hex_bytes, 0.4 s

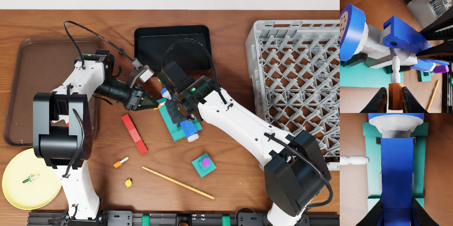R 32 792 293, -10 97 24, 91 -1 41, 23. L -51 795 313, 85 50 -15, 30 -71 -64, 13. Camera 898, 0 94 34, 100 0 0

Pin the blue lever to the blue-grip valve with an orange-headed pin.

7FD8078117F47FE815DCC8727DC831800800800FFF
